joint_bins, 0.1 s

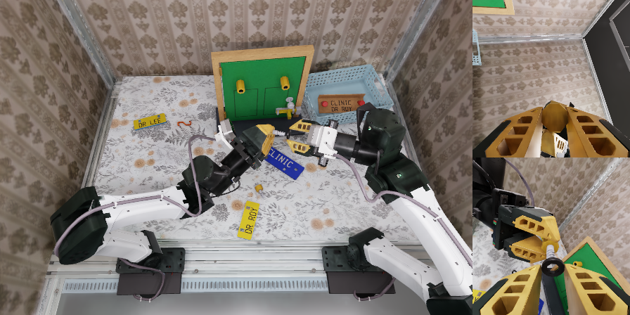R joints 24 48 54 -17 -43 -43, 206 -91 369, 39 91 -15, 79 -24 57, 23. L joints -63 74 38 55 -11 -86, 222 -38 361, 61 -73 31, -20 24 95, 23. Camera -181 22 950, 49 3 -87, 0 -100 -3

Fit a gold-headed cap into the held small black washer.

128 129 128 129 128 128 0 128 128 128 128 128 128 0
